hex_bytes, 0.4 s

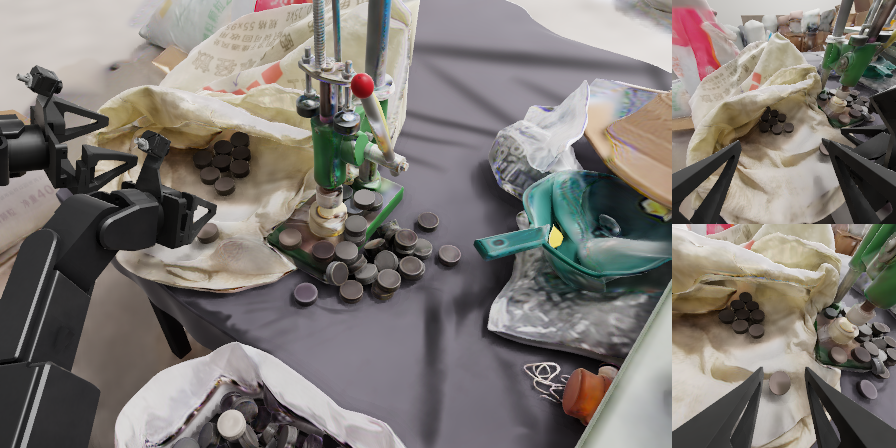R -195 571 543, 48 54 69, 86 -14 -49, 46. L -303 496 594, 75 35 56, 59 1 -81, 99. Camera 665, 0 75 67, 100 0 0

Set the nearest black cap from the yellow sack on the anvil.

7777BC84A80B7FE7E68AA80080080080080080001E
